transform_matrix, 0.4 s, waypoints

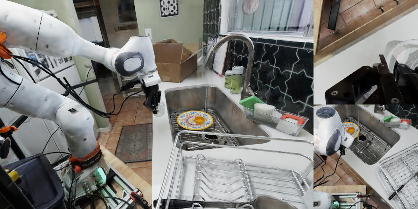R 324 -145 334, 10 2 -100, 96 25 10, 11. Camera -124 -642 697, 61 66 -44, 69 -72 -12
matrix: -0.252 0.963 0.097 0.324 0.968 0.251 0.019 -0.145 -0.006 0.099 -0.995 0.334; gripper: 0.011

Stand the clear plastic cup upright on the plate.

matrix: -0.271 0.957 0.103 0.478 0.963 0.269 0.029 -0.155 0.000 0.107 -0.994 0.340; gripper: 0.000
